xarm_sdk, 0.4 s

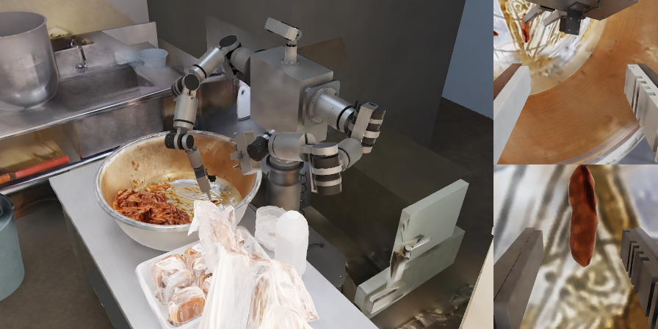R 331 -109 58, -23 9 -97, 35 94 0, 32. L 306 65 320, 7 -72 -69, -23 -69 69, 39. Camera 1127 1361 1354, -46 -68 -56, -83 56 0
right.set_servo_cartesian([331.5, -109.3, 57.6, -179.9, -14.3, 159.2])
right.set_gripper_position(349)
left.set_servo_cartesian([305.7, 65.3, 320.4, 135.3, -12.0, -6.5])
left.set_gripper_position(424)

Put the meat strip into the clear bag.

right.set_servo_cartesian([332.9, -110.8, 26.5, -179.7, -10.5, 159.9])
right.set_gripper_position(345)
left.set_servo_cartesian([305.8, 65.2, 320.6, 135.3, -11.9, -6.5])
left.set_gripper_position(428)
